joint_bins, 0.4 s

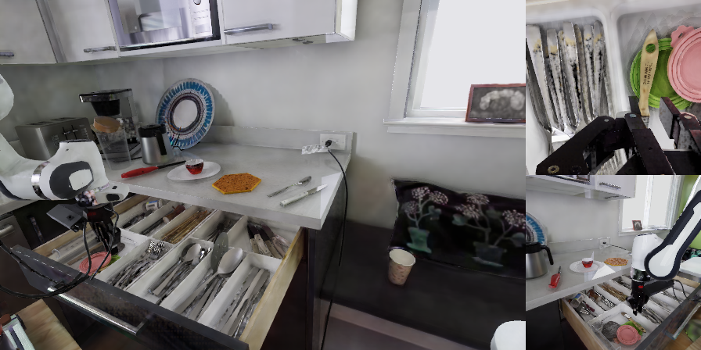R joints 21 -5 10 -160 3 156 24, 322 188 -81, -2 1 -100, -5 100 1, 26. Camera 86 -599 412, 74 56 -39, 58 -81 -6

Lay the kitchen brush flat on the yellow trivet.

128 136 127 129 126 133 130 75
